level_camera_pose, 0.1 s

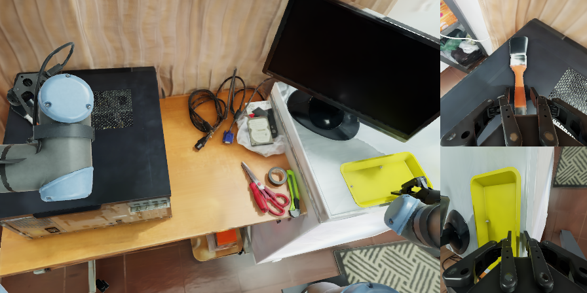R 568 725 284, -11 88 47, 21 48 -85, 26. L -321 650 390, -42 85 31, 60 0 80, 44. Camera 851, 10 86 50, 99 -11 0
R642681321489588547521548415026 L420663348458585531560500580044

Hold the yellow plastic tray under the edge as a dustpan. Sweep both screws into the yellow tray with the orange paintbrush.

R642678319489588547521548415026 L421659346457584532560500580044
